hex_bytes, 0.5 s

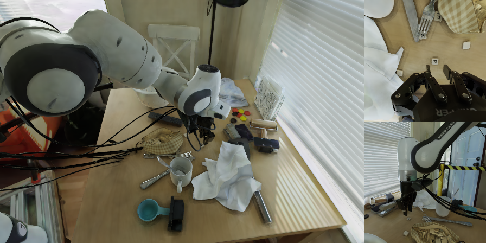R 87 647 557, 2 100 0, -34 1 94, 40. Camera 694, -1 69 72, 100 1 0

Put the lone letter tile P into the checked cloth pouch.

7FA7FA8C880980286C8B9
